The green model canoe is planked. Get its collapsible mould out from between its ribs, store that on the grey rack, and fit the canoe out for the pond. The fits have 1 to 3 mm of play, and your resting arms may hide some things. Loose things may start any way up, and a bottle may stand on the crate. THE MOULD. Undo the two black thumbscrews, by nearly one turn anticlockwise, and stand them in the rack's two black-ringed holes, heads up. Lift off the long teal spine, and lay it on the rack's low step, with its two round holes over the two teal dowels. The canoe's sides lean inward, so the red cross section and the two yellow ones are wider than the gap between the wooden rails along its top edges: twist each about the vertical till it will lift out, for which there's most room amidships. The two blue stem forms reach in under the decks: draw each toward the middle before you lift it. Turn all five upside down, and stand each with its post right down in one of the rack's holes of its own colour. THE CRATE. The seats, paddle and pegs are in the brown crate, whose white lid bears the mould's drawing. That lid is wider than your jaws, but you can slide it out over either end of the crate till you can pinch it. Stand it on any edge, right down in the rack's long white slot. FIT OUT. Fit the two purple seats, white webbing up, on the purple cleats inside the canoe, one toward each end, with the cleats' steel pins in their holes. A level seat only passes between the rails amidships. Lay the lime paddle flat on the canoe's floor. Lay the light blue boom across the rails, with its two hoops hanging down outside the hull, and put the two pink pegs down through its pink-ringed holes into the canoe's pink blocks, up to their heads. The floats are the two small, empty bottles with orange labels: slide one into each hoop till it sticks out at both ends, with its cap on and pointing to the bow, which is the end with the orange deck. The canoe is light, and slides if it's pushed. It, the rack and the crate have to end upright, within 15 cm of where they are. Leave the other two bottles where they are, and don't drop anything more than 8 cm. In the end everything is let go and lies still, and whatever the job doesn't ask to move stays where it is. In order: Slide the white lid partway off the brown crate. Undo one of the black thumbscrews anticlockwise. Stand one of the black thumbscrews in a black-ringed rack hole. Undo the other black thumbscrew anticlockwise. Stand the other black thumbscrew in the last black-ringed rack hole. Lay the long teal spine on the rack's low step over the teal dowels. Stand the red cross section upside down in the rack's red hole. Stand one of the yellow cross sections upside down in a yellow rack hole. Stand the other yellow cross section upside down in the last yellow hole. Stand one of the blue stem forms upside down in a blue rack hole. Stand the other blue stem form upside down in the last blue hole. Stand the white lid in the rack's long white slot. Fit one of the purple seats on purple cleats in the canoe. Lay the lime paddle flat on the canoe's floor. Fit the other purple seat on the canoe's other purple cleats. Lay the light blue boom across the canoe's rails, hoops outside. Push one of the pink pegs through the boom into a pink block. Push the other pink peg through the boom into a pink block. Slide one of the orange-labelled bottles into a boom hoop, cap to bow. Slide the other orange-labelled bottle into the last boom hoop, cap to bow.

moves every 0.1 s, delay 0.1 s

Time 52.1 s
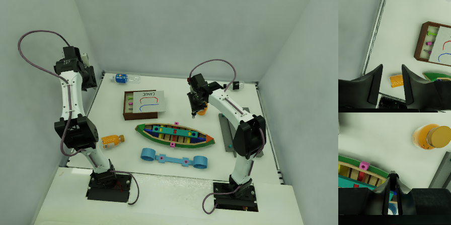C556 R538699391492591542599501517011 L402669402486583555596500526039

R592494523504549499490
R592495522504549498490
R591496523504549497490
R591498525504549497490
